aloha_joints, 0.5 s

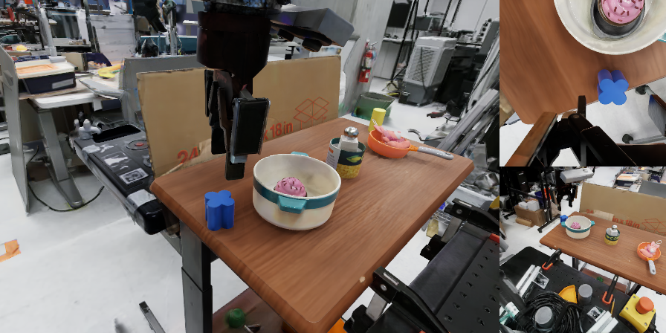R joints 6 23 18 -120 -11 143 -42, 537 247 95, 2 3 -100, -96 28 -1, 64. Camera 268 428 264, 68 -55 -48, -60 -79 6
[0.111, 0.407, 0.317, -2.095, -0.191, 2.501, -0.729, 0.73]

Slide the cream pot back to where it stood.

[-0.114, 0.299, 0.417, -2.285, -0.031, 2.587, -1.200, 0.73]
